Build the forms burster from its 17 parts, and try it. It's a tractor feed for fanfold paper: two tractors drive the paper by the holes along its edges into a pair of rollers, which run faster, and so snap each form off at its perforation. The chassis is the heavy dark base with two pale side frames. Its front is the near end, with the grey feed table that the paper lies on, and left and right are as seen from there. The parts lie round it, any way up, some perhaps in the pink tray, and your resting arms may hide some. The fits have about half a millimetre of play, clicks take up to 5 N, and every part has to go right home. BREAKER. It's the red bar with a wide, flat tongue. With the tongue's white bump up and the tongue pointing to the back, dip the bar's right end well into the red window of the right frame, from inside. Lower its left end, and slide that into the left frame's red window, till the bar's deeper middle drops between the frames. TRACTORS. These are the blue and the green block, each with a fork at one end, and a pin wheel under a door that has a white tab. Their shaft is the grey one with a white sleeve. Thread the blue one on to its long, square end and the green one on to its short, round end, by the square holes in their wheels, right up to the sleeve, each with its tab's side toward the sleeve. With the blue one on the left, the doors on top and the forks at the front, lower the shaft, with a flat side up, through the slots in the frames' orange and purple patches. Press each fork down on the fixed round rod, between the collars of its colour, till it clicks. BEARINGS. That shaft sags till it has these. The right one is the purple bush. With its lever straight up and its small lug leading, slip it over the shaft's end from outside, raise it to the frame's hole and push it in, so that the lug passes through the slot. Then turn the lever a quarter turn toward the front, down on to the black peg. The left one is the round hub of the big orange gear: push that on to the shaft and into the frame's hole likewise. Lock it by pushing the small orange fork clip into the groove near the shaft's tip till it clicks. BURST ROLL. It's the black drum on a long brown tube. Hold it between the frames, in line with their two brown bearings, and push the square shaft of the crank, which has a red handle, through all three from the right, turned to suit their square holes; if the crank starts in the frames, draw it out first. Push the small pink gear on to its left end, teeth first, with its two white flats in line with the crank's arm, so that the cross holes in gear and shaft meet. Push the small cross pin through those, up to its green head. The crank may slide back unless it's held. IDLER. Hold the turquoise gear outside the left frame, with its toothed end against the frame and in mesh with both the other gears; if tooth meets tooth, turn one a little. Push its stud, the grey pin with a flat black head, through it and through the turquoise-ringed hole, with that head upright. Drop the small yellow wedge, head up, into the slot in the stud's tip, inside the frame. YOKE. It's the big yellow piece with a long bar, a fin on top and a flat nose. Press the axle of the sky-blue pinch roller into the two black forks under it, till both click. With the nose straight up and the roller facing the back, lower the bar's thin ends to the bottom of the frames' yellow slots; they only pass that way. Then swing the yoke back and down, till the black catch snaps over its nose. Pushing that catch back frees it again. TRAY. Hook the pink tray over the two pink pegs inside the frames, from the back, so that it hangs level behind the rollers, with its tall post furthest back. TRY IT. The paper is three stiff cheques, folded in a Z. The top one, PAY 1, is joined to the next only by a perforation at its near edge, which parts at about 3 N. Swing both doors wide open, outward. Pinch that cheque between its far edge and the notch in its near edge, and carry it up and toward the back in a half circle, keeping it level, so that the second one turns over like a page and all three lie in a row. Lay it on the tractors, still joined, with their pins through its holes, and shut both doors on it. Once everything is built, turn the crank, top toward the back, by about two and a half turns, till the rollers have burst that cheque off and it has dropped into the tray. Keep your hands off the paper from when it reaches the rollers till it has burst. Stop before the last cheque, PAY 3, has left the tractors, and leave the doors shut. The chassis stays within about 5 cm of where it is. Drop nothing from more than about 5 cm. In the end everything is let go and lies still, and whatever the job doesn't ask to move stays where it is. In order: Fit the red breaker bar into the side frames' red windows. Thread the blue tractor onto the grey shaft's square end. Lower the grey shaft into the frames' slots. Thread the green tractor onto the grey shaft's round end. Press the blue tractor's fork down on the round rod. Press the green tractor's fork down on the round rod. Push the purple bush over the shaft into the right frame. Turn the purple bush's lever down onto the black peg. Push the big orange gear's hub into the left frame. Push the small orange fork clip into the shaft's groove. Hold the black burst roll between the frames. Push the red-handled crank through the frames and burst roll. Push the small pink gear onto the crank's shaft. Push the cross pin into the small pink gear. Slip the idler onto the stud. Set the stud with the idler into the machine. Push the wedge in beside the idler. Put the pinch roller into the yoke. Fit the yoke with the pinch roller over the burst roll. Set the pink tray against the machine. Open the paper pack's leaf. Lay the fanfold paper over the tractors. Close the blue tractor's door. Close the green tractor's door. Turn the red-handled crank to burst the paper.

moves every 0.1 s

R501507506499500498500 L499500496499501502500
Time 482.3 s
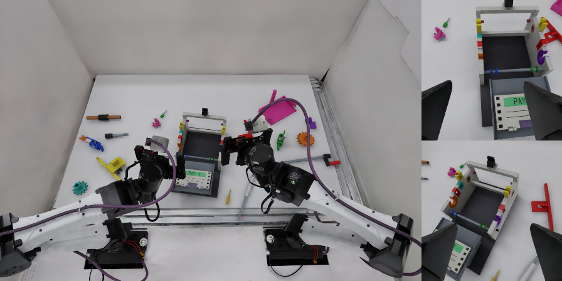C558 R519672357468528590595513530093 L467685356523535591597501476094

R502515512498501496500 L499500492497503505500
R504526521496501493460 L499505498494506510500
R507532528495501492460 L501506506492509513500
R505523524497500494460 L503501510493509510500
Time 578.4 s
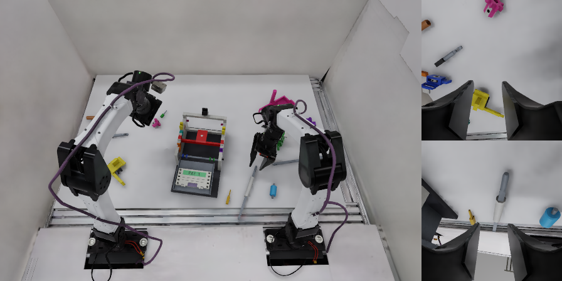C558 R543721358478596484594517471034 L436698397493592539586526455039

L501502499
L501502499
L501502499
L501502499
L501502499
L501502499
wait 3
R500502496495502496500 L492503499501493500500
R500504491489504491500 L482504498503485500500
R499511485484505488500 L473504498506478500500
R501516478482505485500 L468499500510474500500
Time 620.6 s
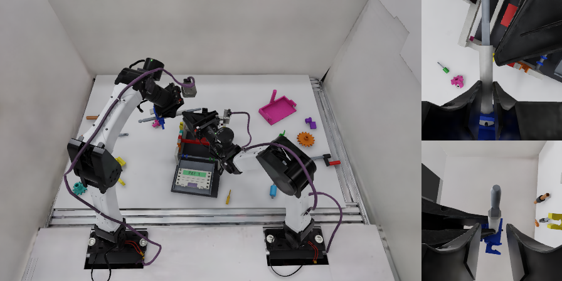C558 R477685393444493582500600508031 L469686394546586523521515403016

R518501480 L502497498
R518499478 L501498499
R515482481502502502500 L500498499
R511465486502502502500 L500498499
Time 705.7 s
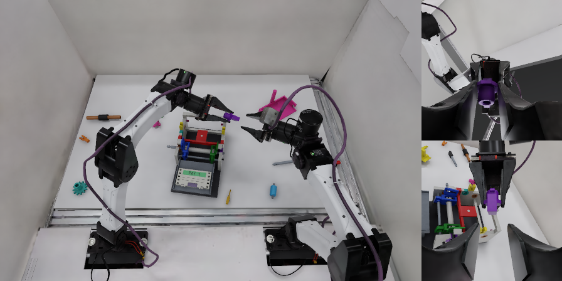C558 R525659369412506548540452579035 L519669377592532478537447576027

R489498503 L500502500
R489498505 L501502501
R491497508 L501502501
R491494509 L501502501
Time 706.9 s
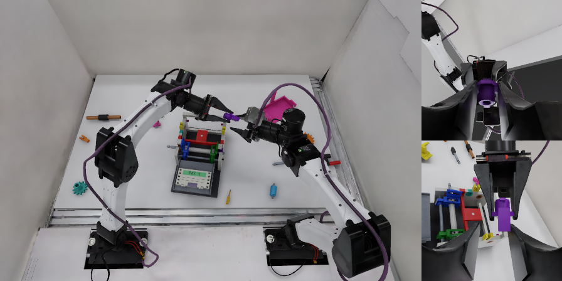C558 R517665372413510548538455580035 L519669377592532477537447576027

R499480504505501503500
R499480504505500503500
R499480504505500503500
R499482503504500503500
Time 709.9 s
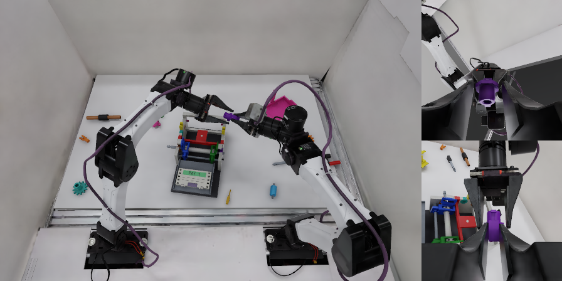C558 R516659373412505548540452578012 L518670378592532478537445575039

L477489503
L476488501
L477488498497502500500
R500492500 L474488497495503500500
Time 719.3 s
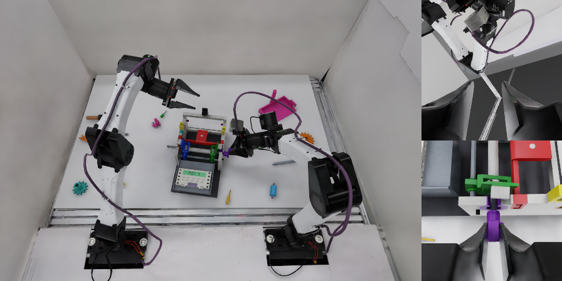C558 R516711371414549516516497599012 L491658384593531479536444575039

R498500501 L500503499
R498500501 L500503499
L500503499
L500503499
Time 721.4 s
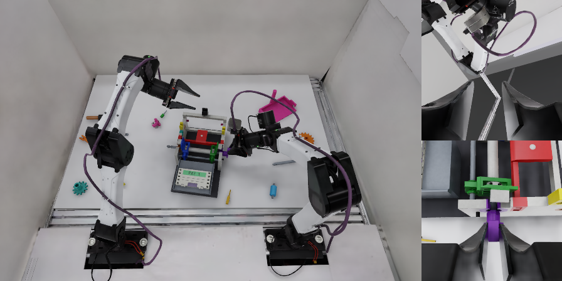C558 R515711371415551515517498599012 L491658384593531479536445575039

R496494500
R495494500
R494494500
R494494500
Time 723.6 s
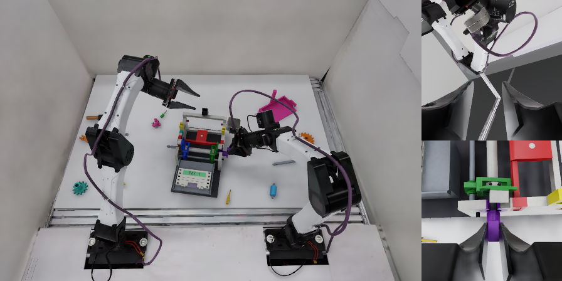C558 R515711371416553516518499598012 L491658384593531479536445575039

R501492499502498502490
R500493499
R499494498
R499494498
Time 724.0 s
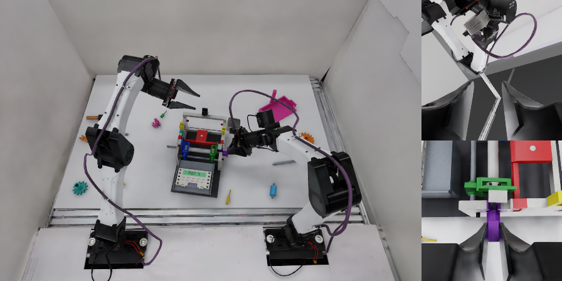C558 R515710371416552515516497599012 L491658384593531479536445575039

R499495498
R500497498
hold
hold
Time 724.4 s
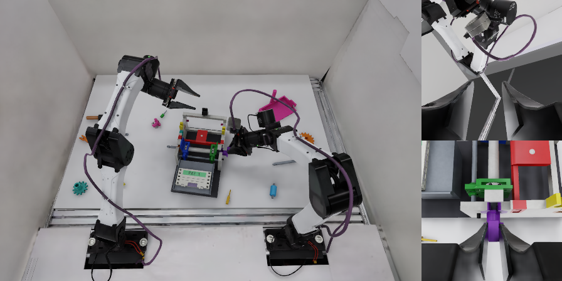C558 R515709371415551515516497599012 L491658384593531479536445575039

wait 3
R498500500
R497500501
R495500501
R493500501
R492500502
R491500503
R490500503
R488500504
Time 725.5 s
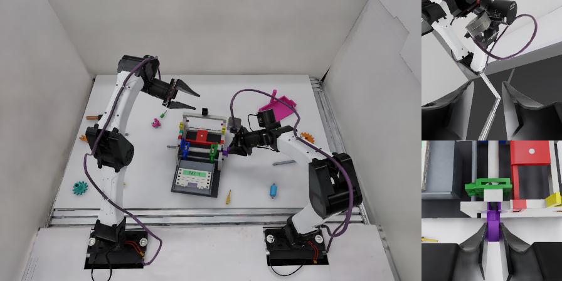C558 R515709371415551515516498599012 L491658384593531479536445575039

R486500504
R484499504
R483499504
R483499504
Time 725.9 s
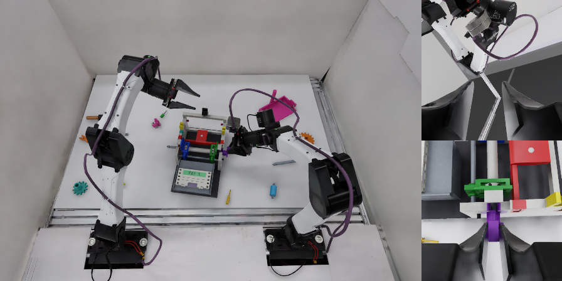C558 R514709371416552516518499598012 L491658384593531479536445575039

R483499504
R484499504
R485498504
R486498504
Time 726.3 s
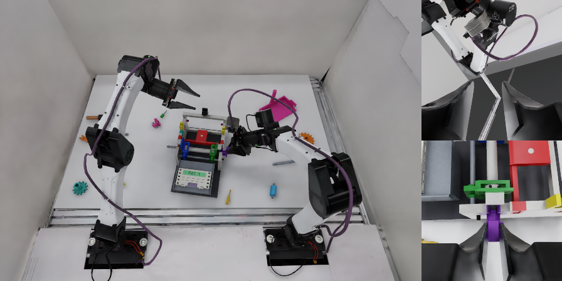C558 R514709371417553516518498598012 L491658384593531479536445575039

R486498503
R488498503
R494498502
R498498502
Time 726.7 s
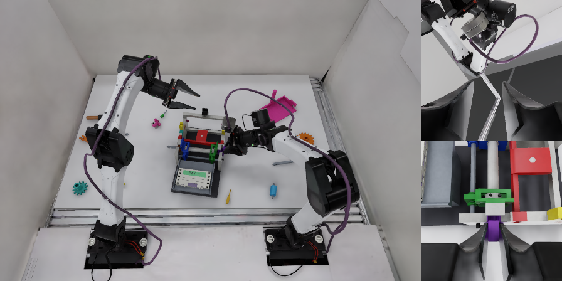C558 R511709372416552515516497599012 L491658384593531479536445575039

R499498502
R498499499507500500490
R498499497513500499490
R498500495519500498490
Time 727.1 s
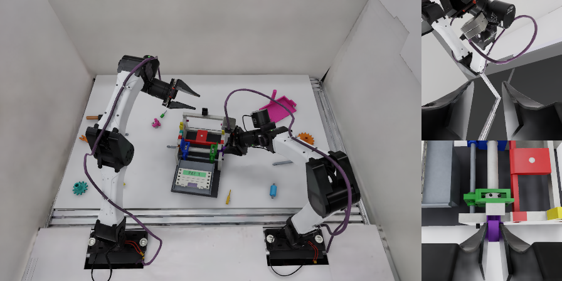C558 R511709372416551518517494598012 L491658384593531479536445575039

R498500494524500497490
R498501493526500497490
R498501493526499497490
R498501494526499497490
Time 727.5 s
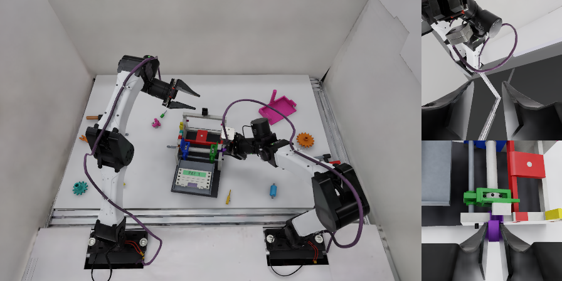C558 R510709370418549530518473595012 L491658384593531479536445575039

R498502494526499497490
R498502494526499497490
R498502494526499496490
R498502494526499496490
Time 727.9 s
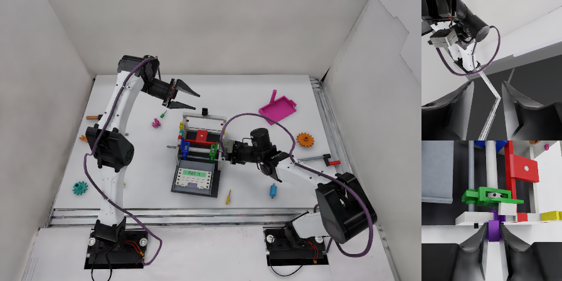C558 R510710369420544540517453587012 L491658384593531479536445575039

R498503494526499496490
R498503494526499497490
R498503495526499497490
R498502496520499497490
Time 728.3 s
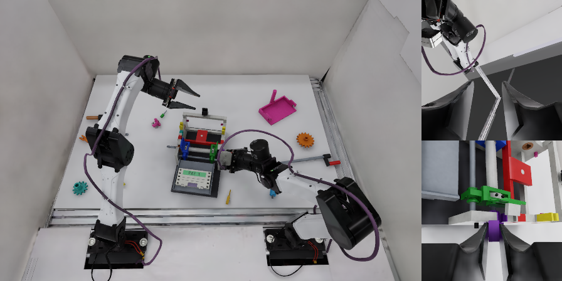C558 R510710367421538548515435575012 L491658384593531479536445575039

R499501497514499498490
R499500498509499498490
R498500498507499499490
R499501498507499499490
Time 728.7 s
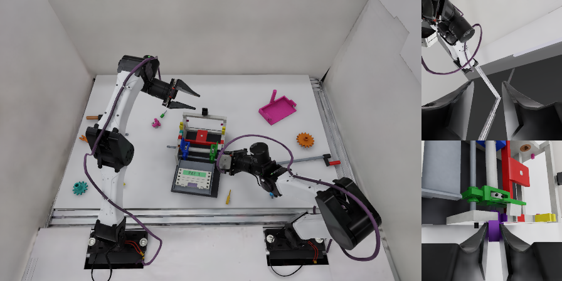C558 R510710367421536550514432572011 L491658384593531479536445575039

R499500498507499499490
R498500498507499499490
R499500498506499499490
R499501498506499499490
R500501498506499499516
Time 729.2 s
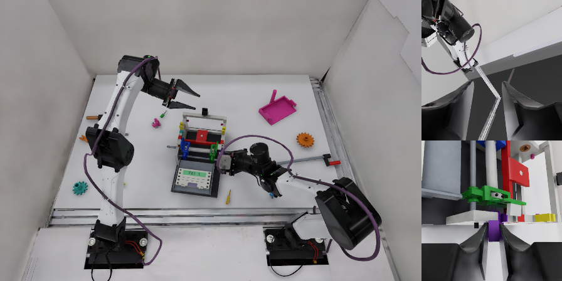C558 R510710367421536550514432572012 L491658384593531479536445575039

R501502497506498499516
R502503496506498499515
R505508493504499498500
R505510490504499498500
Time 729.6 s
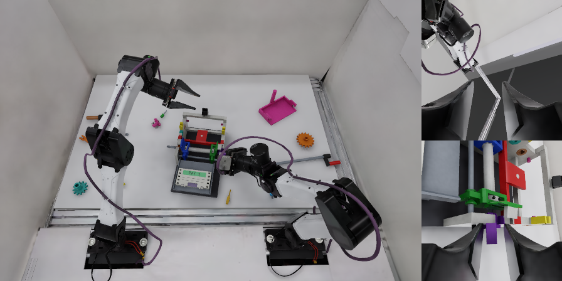C558 R509709367420534550514429569025 L491658384593531479536445575039

R505512488503499498500
R505512488502500498500
R506512489502501498500
R506513489502502498500
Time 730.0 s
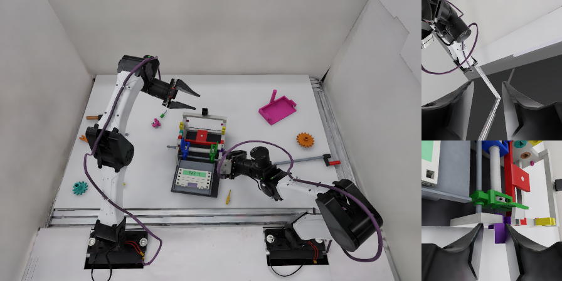C558 R509710364419533549513429569026 L491658384593531479536445575039

R506514489502502498500
R506515490501502497500
R507516492501502497500
R507517493501502497500
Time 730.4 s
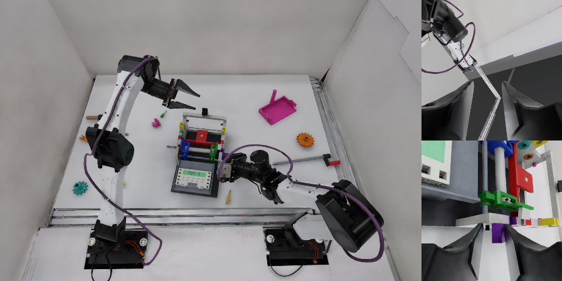C558 R509711362419532549513428568026 L491658384593531479536445575039

R507518493500502497500
R507518495500502497500
R510520499500504496500
R510519499499504496500
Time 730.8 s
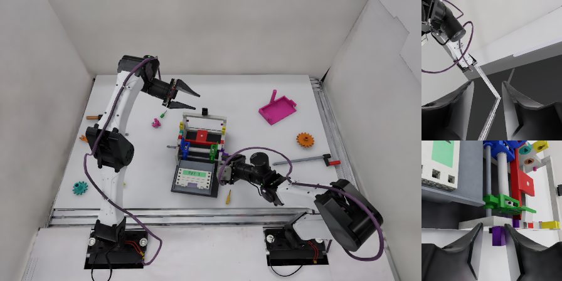C558 R508711361418530548513427567026 L491658384593531479536445575039

R510519499499504496500
R510519499498504495500
R511519499498504495500
R511519499498504495500
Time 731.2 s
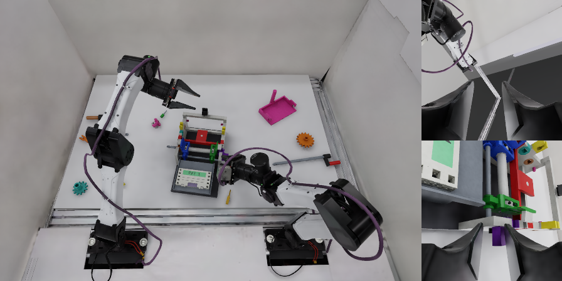C558 R508711361417530548513427567026 L491658384593531479536445575039

R510519499498504495500
R510519499498504495500
R510519499498504495500
R511516499492504496500
R511513500487504497500
R511510500481503497500
R512507500477503497500
R512505501476503497500
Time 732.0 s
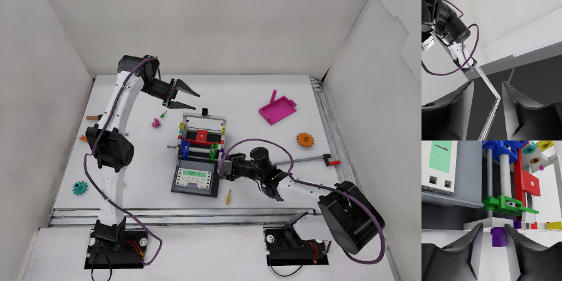C558 R506710360415534541512437577026 L491658384593531479536445575039

R513504501477503498500
R519508504477506496500
R523511505476508495500
R522514505482508494500
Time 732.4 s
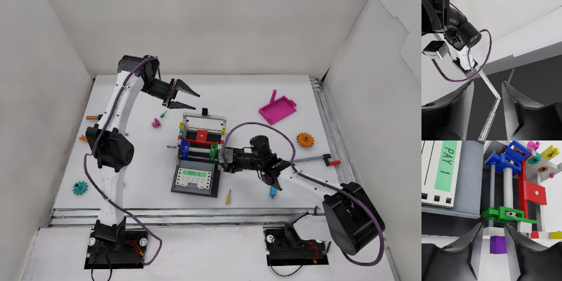C558 R505705360412537530511453588026 L491658384593531479536445575039

R521518505487509493500
R521523504492509492500
R520523507495509492500
R520520510497510492500
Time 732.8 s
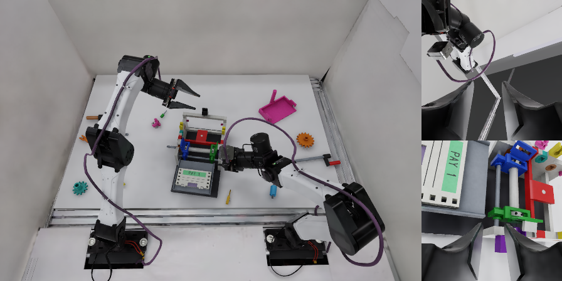C558 R505705358412539527510460591026 L491658384593531479536445575039

R520519511498510492500
R518518511498509492500
R515515509499508493500
R511512507500506494500
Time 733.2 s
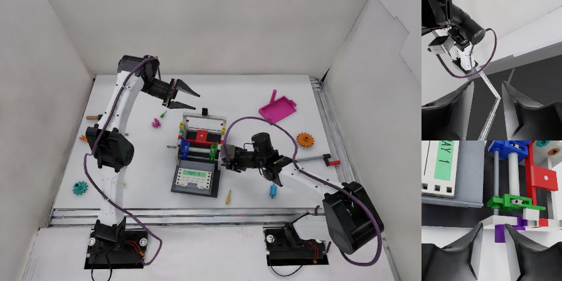C558 R508708360415543530513462592026 L491658384593531479536445575039

R507507505502504496500
R504504503502502498500
R502502501
hold
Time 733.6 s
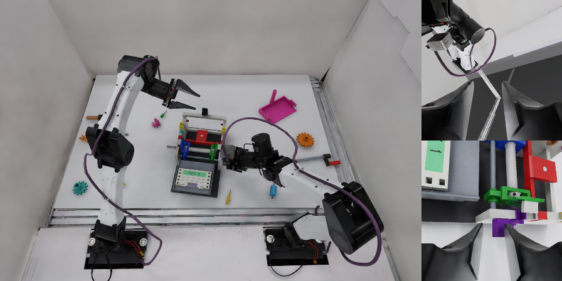C558 R510710361418546533515461591026 L491658384593531479536445575039

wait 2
R499498500
R499498500
R499497500
R498497500
R498497501
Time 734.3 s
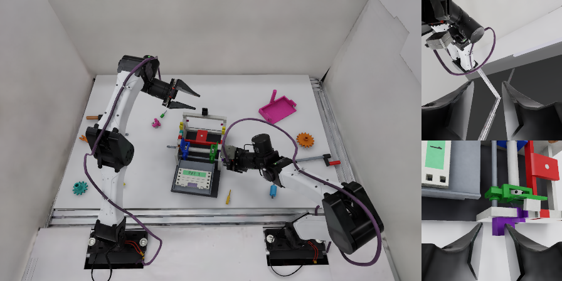C558 R511711361418546533515461591026 L491658384593531479536445575039

R498497500
R498497500
R499498499
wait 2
R499501500
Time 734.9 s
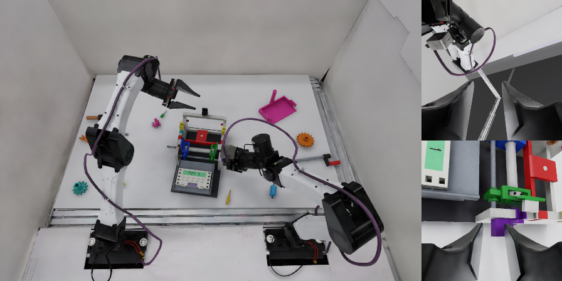C558 R510710361417546533515461591026 L491658384593531479536445575039

R500503500
R500506501
R501509500
R501510500
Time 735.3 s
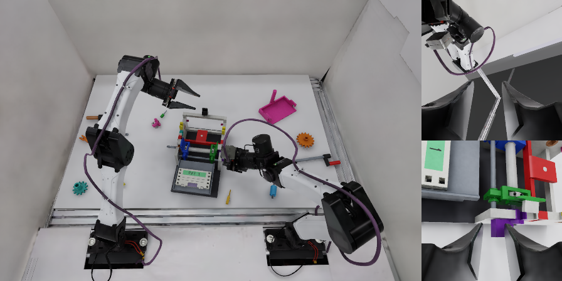C558 R510711361417545533515460590026 L491658384593531479536445575039

R501511500
R500510500
R500509500
R500509500
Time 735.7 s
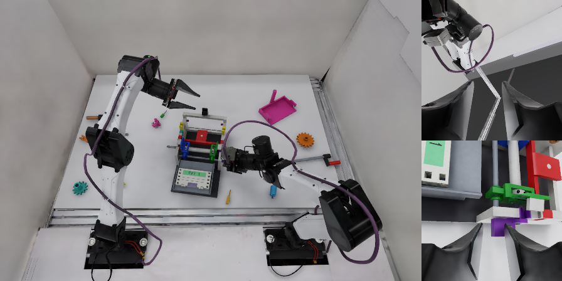C558 R510713361417545533515460591026 L491658384593531479536445575039

R500508500
R500509500
R501510499
R501511499
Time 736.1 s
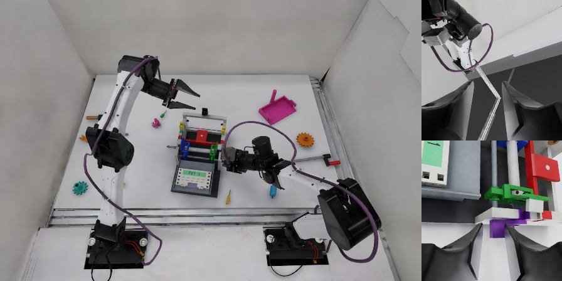C558 R510713361416543534515459590026 L491658384593531479536445575039

R501513498
R502513498497501498500
R502512497497501498500
R503512497496501498500
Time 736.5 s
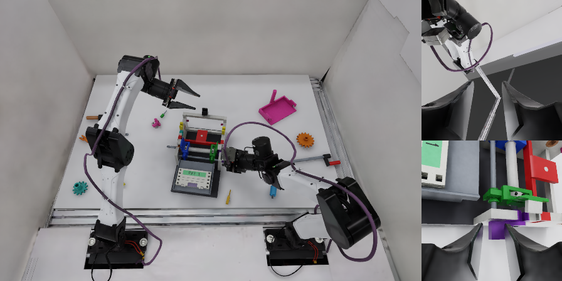C558 R510713362416542534515458589026 L491658384593531479536445575039

R503512497496501497500
R503512497496501497500
R503512497496501497500
R500500500500500500500
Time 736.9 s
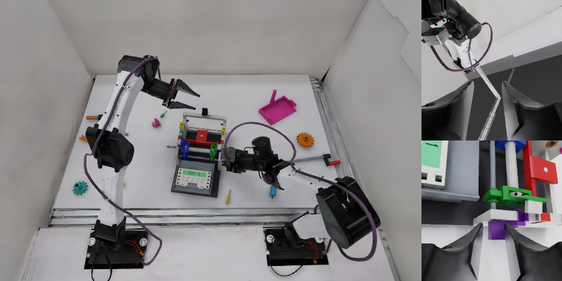C558 R510713362416542534515457589026 L491658384593531479536445575039

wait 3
R505497499
R510493498
R515488498
R517484497
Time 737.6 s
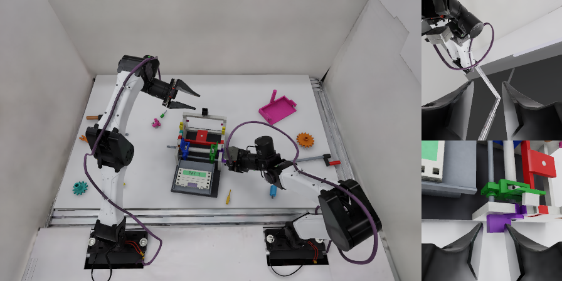C558 R513712362417543535517459589026 L491658384593531479536445575039

R519479501500500500500
R521476506499501499500
R525477518497506498540
R526477528496509497540
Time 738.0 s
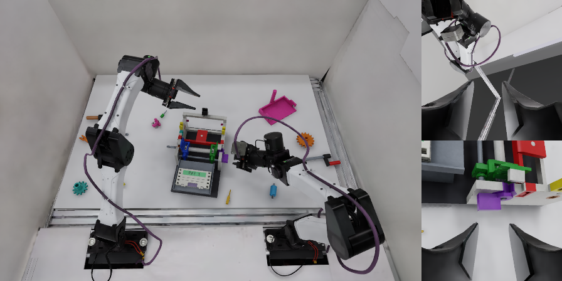C558 R520711364420546538520462590038 L491658384593531479536445575039

R521482526496509497540
R524489527493511496529
R527494527492513495524
R527493527493513495512
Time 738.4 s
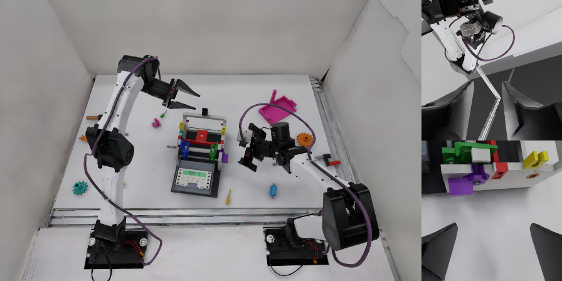C558 R529709373427552543530468590093 L491658384593531479536445575039

R531493529493514494500
R534493529492515494500
R532493527493515494500
R535494526492516494500
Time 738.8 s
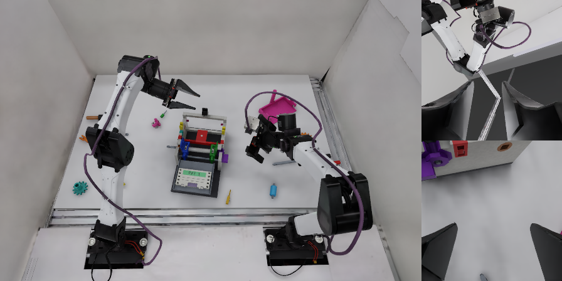C558 R539709380436560548541474587093 L491658384593531479536445575039

R536496524491516494500
R534495522492515495500
R538496521492516494500
R540496519491517494500
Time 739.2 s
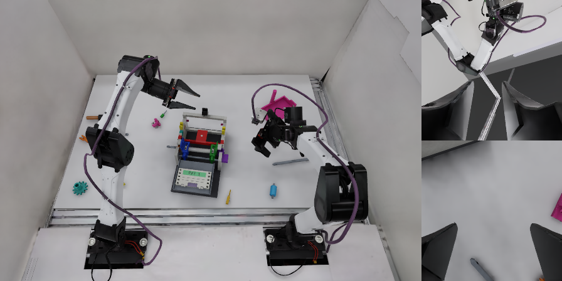C558 R549711386447568550552479583093 L491658384593531479536445575039

R537495518492516495500
R540495518491517495500
R542497515490517495500
R539496514491515495500
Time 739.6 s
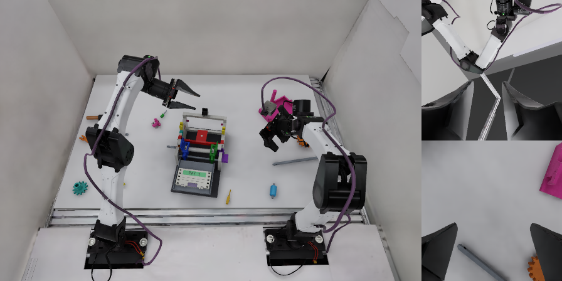C558 R561713391458575550563485576093 L491658384593531479536445575039

R542497512491516495500
R543497508490517495500
R540496507491516495500
R544497506490516495500
